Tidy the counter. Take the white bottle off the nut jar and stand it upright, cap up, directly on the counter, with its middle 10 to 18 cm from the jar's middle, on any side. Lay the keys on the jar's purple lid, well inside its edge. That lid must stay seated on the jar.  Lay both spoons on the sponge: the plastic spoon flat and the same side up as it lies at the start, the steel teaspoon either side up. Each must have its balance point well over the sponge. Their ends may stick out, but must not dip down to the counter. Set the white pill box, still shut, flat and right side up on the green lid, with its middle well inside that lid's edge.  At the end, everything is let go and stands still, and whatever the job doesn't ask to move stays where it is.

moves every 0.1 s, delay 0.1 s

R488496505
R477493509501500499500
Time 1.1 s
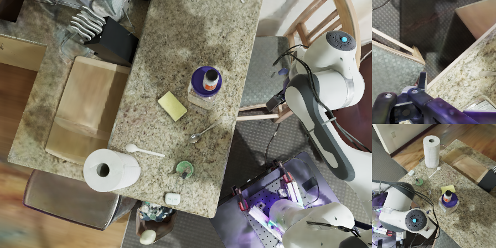C580 R581734310489598481419480446087e619667208

R464488515503500498500
R456485519504500498500
R452483523504501498500
R453483524504501498500
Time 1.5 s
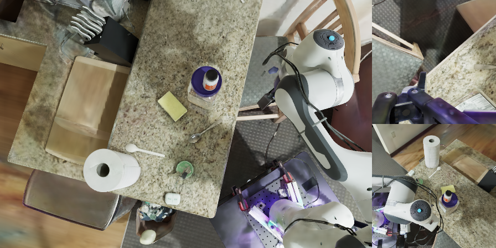C580 R573731312491598483419483444087e616668210

R454483525504501497500
R454483526505501497500
R454483526505501497500
R454483526505501497500
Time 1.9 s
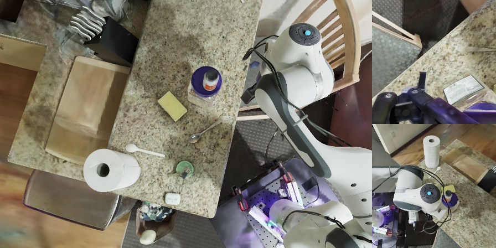C580 R559727317493599488419487443087e611668215

R455483526505501497495
R456483526505501496495
R457482526505501496500
R458482526505501495500
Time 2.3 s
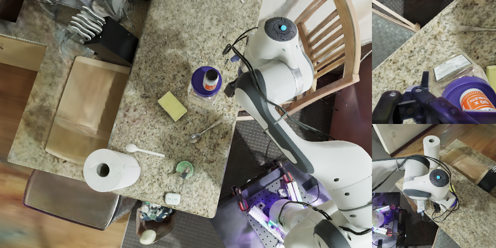C580 R546723322494600493419491442082e605670221

R471486520503502495500
R474487518502502495500
R477488517502501495500
R478487517502501496500
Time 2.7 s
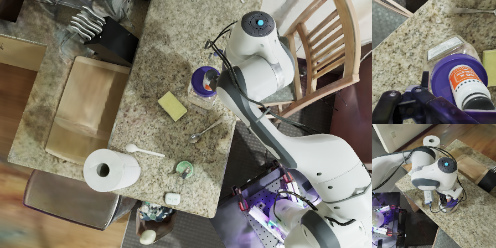C580 R535720326496600496419494442082e599673227

R483489514502501496500
R485490512502501497500
R488491510501501497500
R489491509501501497500
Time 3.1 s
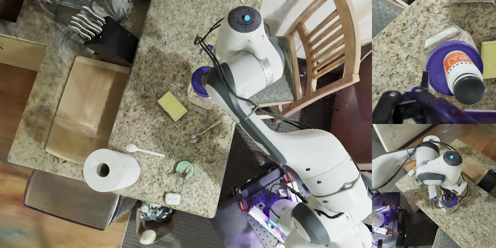C580 R530718329497600498419496441082e594676232

R490492508501501497500
R490493508501501497500
R491493508501502497500
R491493508501502497500
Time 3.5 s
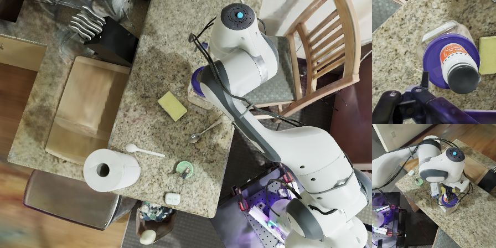C580 R526717330498600499419497441082e592677234

R492493507501501497500
R495494506
R497495505
R500496504
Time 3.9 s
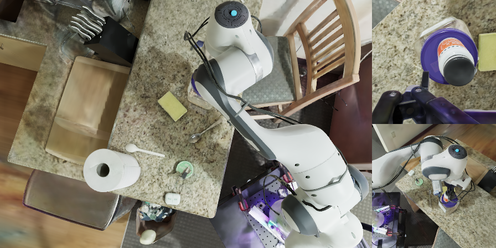C580 R524716331498600499419498441082e589679236

R501496503
R501496502
R501496502
R501497502
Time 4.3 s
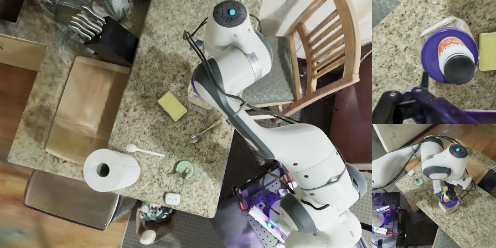C580 R524716332499600500419499441082e589680237

R500498502
hold
hold
hold
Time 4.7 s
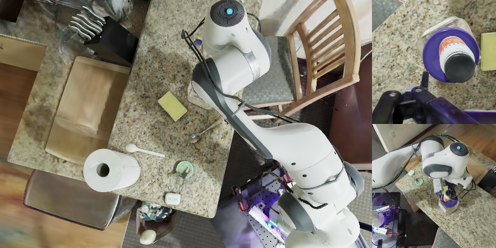C580 R524715332500600500419500442082e588681238

hold
hold
hold
hold
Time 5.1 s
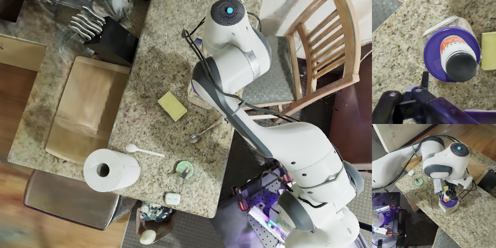C580 R524716332500600500418500442082e588681238

hold
R500513498
R500527497
R500539497
R501546496
R503541494
R504532492
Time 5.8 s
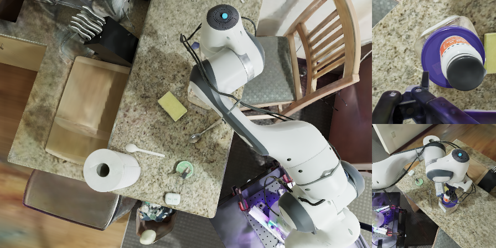C580 R523725334501600499418500442082e588680238

R505521491
R505514491
R504508492
R504505493
